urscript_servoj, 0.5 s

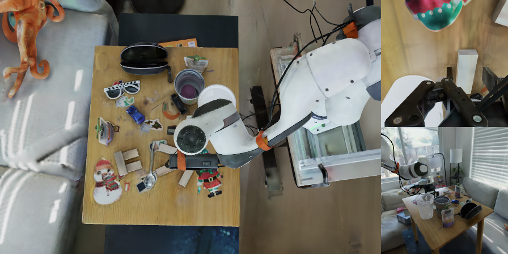R joints -14 -4 27 -127 -15 118 120, 493 56 24, -3 -26 -96, 99 -16 1, 47. Camera 528 294 1235, -3 -20 -98, -99 14 0
servoj([-0.2465, -0.0721, 0.4666, -2.2145, -0.2611, 2.0527, 2.0906])
rq_move(120)

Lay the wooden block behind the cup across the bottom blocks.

servoj([-0.2437, -0.0680, 0.4536, -2.2169, -0.2349, 2.0605, 2.0565])
rq_move(244)
